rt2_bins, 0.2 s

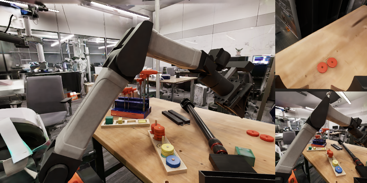R 563 -182 86, 63 -49 -60, -61 -79 0, 46. Camera -11 -314 276, 63 75 -21, 76 -64 -3

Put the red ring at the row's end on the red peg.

0 139 121 120 127 128 124 93
